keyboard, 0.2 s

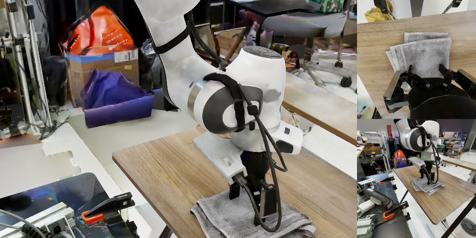R 138 592 713, -1 100 0, -43 0 90, 87. Camera 609, 0 47 88, 100 0 0

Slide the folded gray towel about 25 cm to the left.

> a1 r8 s1
